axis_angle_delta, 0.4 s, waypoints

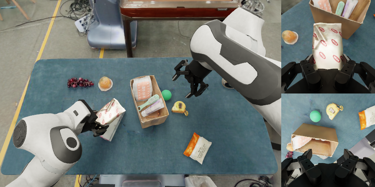R 515 -170 284, -21 36 -91, -86 -51 0, 85. L 396 173 190, 34 -37 -86, -73 -68 1, 73. Camera 230 -15 859, 41 2 -91, 2 -100 -1

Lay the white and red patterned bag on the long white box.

right position: 0.0 0.0 0.0; gripper: 8.5
left position: 0.2 0.0 -6.1; rotation: 0.98 -0.10 0.18 0.4; gripper: 7.3
